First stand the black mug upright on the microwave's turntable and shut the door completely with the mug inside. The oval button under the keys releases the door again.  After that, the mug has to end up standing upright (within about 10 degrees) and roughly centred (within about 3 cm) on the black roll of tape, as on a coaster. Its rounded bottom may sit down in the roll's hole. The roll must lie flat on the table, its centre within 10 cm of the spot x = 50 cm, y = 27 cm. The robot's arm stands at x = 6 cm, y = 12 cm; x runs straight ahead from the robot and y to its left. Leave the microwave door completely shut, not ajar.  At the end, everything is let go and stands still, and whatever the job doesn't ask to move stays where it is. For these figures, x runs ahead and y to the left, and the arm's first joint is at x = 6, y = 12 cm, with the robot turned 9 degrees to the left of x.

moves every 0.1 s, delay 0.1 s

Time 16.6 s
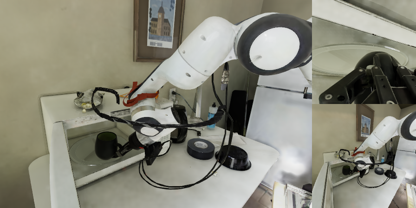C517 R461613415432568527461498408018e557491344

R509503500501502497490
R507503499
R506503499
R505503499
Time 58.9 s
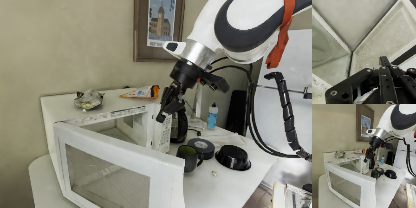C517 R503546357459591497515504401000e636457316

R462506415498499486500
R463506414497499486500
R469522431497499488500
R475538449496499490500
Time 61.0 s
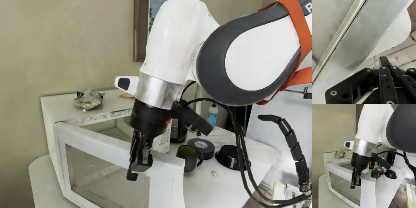C517 R489566324476597496516500401000e613456322

hold
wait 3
R511500515500503500500
R520499530500506500500
R530499546501509501500
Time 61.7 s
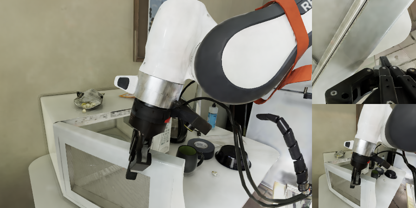C517 R488566326476597495515499401000e613456323

R539498556501511501500
R547498566502514502500
R551499574503518503500
R549499579503520504500
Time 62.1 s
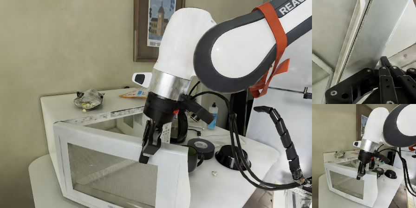C517 R496565341474597496504497400000e618455322

R545500582503521504500
R537500583503521504500
R530501584503521504500
R521501585503520504500
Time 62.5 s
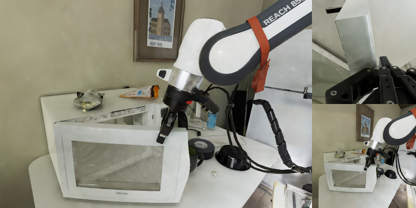C517 R507565366471596503483498402000e624455321

R515501586504520503500
R506502584504520503500
R497503582503520502500
R490503576503520502500
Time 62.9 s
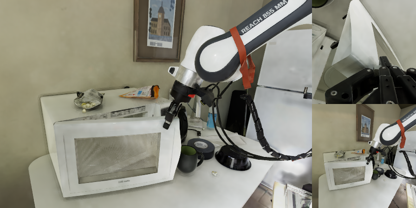C517 R512564390468594511464499407000e621455324

R486503571502521502500
R484503564502519502500
R483503558502518502500
R482502547502512501500
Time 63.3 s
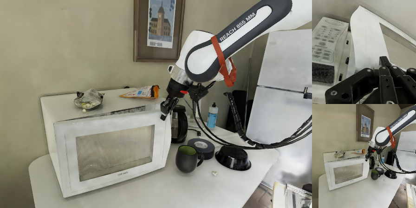C517 R510565411469593518447499415000e613456333

R482502537501508501500
R482501529501505501500
R483501525501503500500
R483499526502503500500
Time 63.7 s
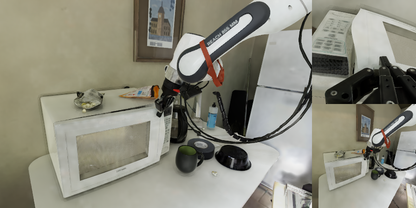C517 R506566420470593520442499419000e608457340

R482497530502502501500
R484496528502502501500
R486496524502502501500
R489496520502502501500
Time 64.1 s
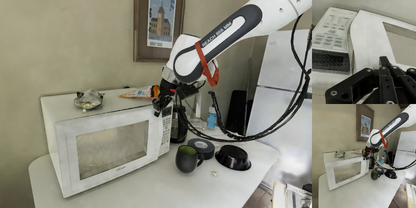C517 R504566423470593520441499419000e606458343

R492496516502502501500
R494495513503502501500
R494495513503502501500
R494495513503502501500
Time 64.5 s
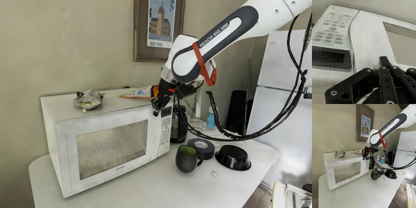C517 R503567424471594520441499419000e605458344

R494495513502502501500
R494495513
R494495513
R494495513502501501500
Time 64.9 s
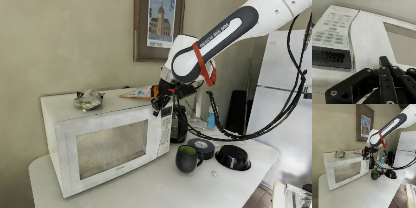C517 R503567424471594520441499419000e605458344

R494495513502501502500
R494495513502501502500
R494495513502501502500
R513491501502501502500
R533488489502501502500
R554491487502496499540
R572495483502490496540
R575503489501483493540
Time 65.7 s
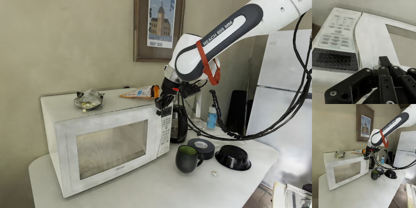C517 R509565425471593520442499418007e608457341

R572510495499479491540
R565515502498477490540
R558519506498476490534
R554520508497475490525
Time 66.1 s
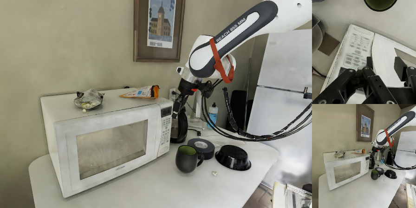C517 R528568427475596516459504409045e614456337

R552521509497474490515
R550522510497474490505
R548522512497474489500
R547522514497475489500
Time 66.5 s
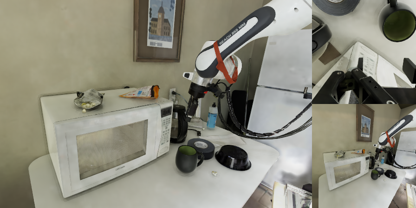C517 R543574432482598509484506401065e615456340

R547522516497474488500
R549527517497474488500
R550532518497474488500
R548544516497477489500
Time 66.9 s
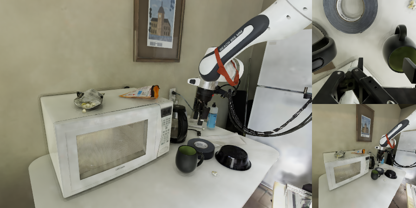C517 R557580438491599504510505401065e613457345

R545554514497480491500
R535565510498486493500
R527572508499491496500
R519569504500495498500
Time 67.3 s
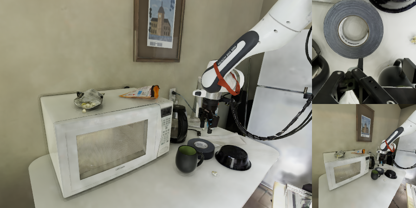C517 R570595443499600500527500404065e610461355

R515563501500497499500
R511549499
R508536498
R503520497
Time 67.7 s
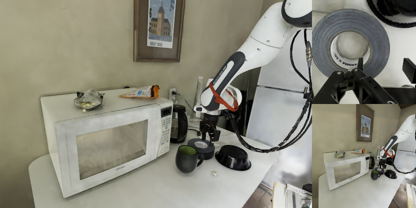C517 R576614444501600500531499405065e604467366

R500508497
R497500497
R497497497
R497497496
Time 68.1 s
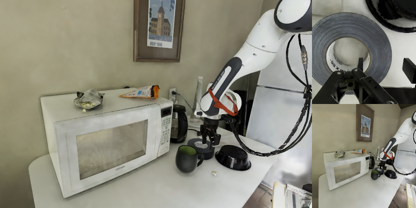C517 R577618444502600500531499405065e602469369

R498498496
R499498496
R500498496
R501498496
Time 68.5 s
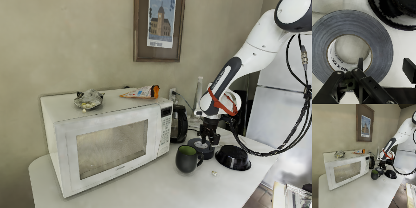C517 R576618444500600500531500405065e602469369

R501498496
R501498496
R501498498
hold
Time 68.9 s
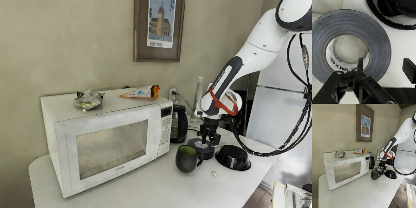C517 R576618444500600500531500405065e603468368

hold
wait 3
R501511502
R502521503
R502528503
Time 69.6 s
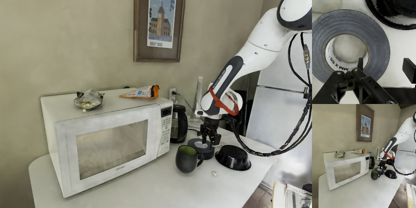C517 R576618443500600500531500405065e603468368

R501533503
R500535503
R499534504
R498526506
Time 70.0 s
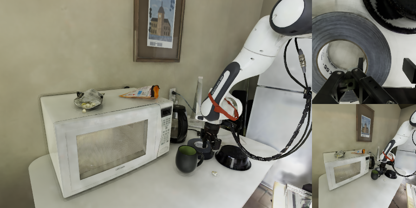C517 R577625442500600500531500405065e601471372

R497517507
R496510508500500500460
R496506508500500500460
R496505507500500500460
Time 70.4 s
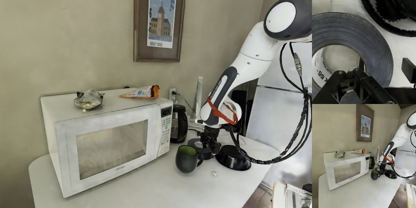C517 R577628443500600500531500405057e600473375

R498507503499500499460
R499509500498500499460
R499509500498500499460
R499508500498500499460
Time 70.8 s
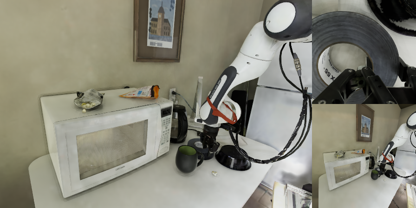C517 R577628444500600501531501405042e600473375

R499508500
R499508500
R499508500
R499508500
R499496499
R499484499
R503464496
R508445492
R512424490
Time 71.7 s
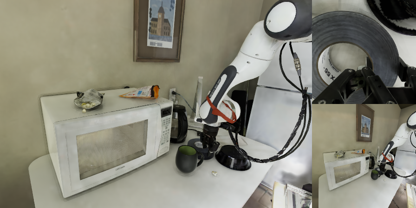C517 R577627443500600499531499405042e601472374

R511430493
R512421490503500500490
R511418486503501500490
R512411484
